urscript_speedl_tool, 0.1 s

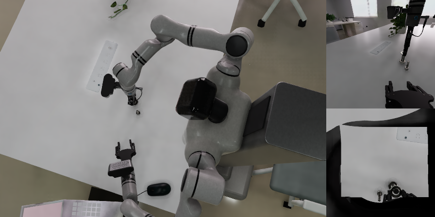R -143 1204 343, -1 100 0, 14 0 99, 35. L -175 1194 122, -18 54 82, 98 0 21, 47. Camera 1288, 0 97 24, 100 0 0

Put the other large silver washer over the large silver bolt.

speedl(in_tool([-0.006, 0.003, 0.006, 0.00, 0.00, 0.00]), a=5) # right
rq_move(157) # right
speedl(in_tool([0.000, 0.000, 0.000, 0.00, 0.00, 0.00]), a=5) # left
rq_move(57) # left
